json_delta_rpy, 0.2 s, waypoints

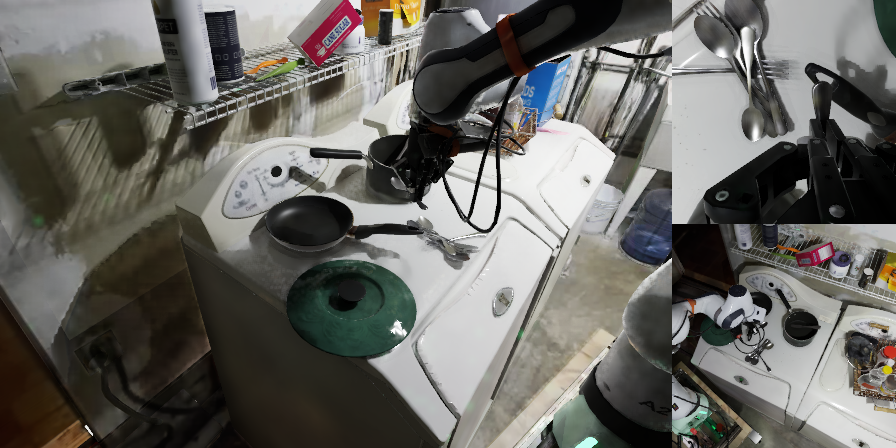R 461 -21 126, 4 -1 -100, 30 95 0, 9. Camera 13 533 548, 64 -50 -58, -60 -80 2

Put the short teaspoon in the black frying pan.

{"arm": {"position": {"x": 32.5, "y": 38.4, "z": -6.1}, "rotation": {"roll": 0.5, "pitch": 2.4, "yaw": 5.5}, "grip": 0.00}}
